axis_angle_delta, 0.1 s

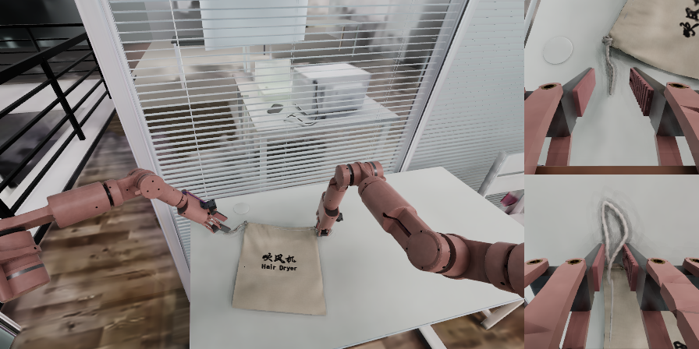R 638 -201 22, 28 -1 -96, -96 2 -28, 20. L 631 129 64, 25 -55 -79, -95 -32 -8, 40. Base. Camera 56 -1 716, 79 0 -61, 0 -100 0

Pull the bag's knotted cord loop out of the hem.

right position: 0.0 0.0 0.0; rotation: 0.32 0.06 -0.95 0.1; gripper: 0.0
left position: 0.2 -0.4 -0.7; rotation: -0.37 -0.67 0.64 0.4; gripper: 2.5
base: 0.0 0.0 0.0
